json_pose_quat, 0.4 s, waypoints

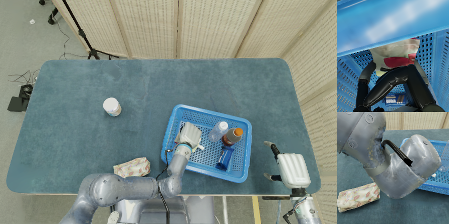R 336 -390 149, 30 58 -76, 92 3 39, 103, tips -41 70 135, -47 164 138, -44 86 82, -52 85 64, -65 83 51. L 430 -109 26, -13 -23 -96, 87 -49 0, 67, tips 29 82 127, 51 141 143, 48 82 96, 54 78 73, 64 80 57. Camera 238 -27 846, 37 2 -93, 3 -100 0
{"right": {"position": [0.336, -0.390, 0.149], "rotation": [0.077, -0.609, -0.714, -0.338], "gripper": 0.103, "thumb": [-0.041, 0.070, 0.135], "index": [-0.047, 0.164, 0.138], "middle": [-0.044, 0.086, 0.082], "ring": [-0.052, 0.085, 0.064], "little": [-0.065, 0.083, 0.051]}, "left": {"position": [0.430, -0.109, 0.026], "rotation": [0.067, 0.854, 0.503, -0.117], "gripper": 0.067, "thumb": [0.029, 0.082, 0.127], "index": [0.051, 0.141, 0.143], "middle": [0.048, 0.082, 0.096], "ring": [0.054, 0.078, 0.073], "little": [0.064, 0.080, 0.057]}}

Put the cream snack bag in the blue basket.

{"left": {"position": [0.431, -0.107, 0.025], "rotation": [0.069, 0.853, 0.505, -0.113], "gripper": 0.098, "thumb": [0.033, 0.070, 0.134], "index": [0.049, 0.151, 0.142]}}
